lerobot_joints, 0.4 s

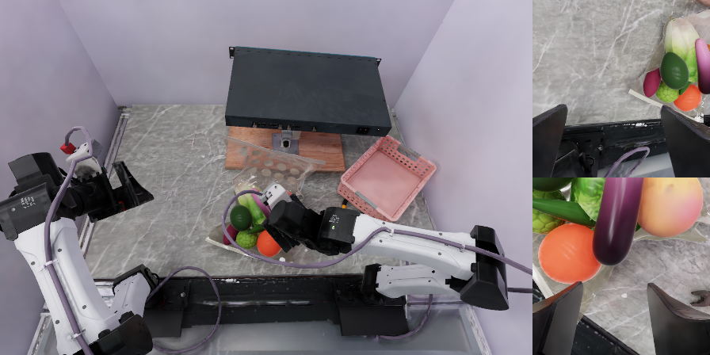R joints 69 70 51 -40 22 16, 151 -71 137, 54 32 -78, 67 -72 17, 61. L joints 30 52 70 -78 33 6, 175 304 260, 64 -27 -72, 11 -90 43, 88. Camera -122 9 855, 52 -3 -86, -2 -100 2
{"right_j1.pos": 68.6, "right_j2.pos": 69.6, "right_j3.pos": 51.2, "right_j4.pos": -40.0, "right_j5.pos": 22.3, "right_j6.pos": 16.1, "right_grip.pos": 69, "left_j1.pos": 30.4, "left_j2.pos": 52.0, "left_j3.pos": 70.0, "left_j4.pos": -78.4, "left_j5.pos": 33.5, "left_j6.pos": 5.8, "left_grip.pos": 99}

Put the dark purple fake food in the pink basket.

{"right_j1.pos": 69.7, "right_j2.pos": 69.8, "right_j3.pos": 50.8, "right_j4.pos": -38.7, "right_j5.pos": 24.9, "right_j6.pos": 17.5, "right_grip.pos": 69, "left_j1.pos": 30.4, "left_j2.pos": 52.0, "left_j3.pos": 70.0, "left_j4.pos": -78.4, "left_j5.pos": 33.5, "left_j6.pos": 5.8, "left_grip.pos": 100}
